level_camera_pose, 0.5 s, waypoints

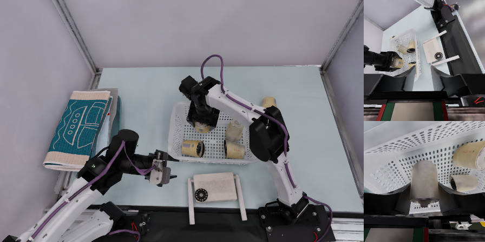R 31 865 522, 7 97 25, 96 0 -30, 63. L -67 739 293, 91 42 2, -17 42 -89, 45. Camera 959, -5 84 53, 100 6 0
R508716381507597525596500470063 L483685323591542502483542411045

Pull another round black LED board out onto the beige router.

R510693377481593531594526479022 L483685323591542502483541411045
